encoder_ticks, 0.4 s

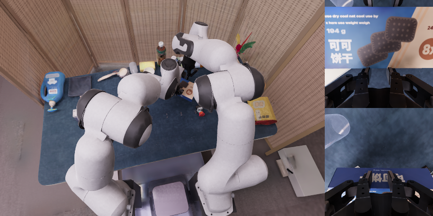R joints 6 32 -6 -97 17 113 -16, 613 -184 139, -24 21 -95, -60 -80 -3, 30. L joints -43 23 8 -121 -7 155 -38, 520 -106 119, 16 -11 -98, -60 -80 -1, 30. Camera -83 4 1101, 46 -3 -89, -10 -99 -2
2121,2411,1980,949,2247,3339,1867,30,1557,2308,2142,677,1968,3807,1619,30

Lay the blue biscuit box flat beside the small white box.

2180,2412,2013,954,2213,3314,1880,30,1542,2188,2188,527,1991,3858,1541,30
